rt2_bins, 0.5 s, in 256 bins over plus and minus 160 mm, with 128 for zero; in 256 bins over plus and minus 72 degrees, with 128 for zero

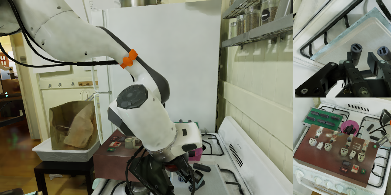R 566 -155 68, 54 13 -83, -21 98 2, 31. Camera 278 -530 420, 38 90 -20, 92 -39 -4

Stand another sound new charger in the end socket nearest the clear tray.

0 128 128 125 128 128 128 166
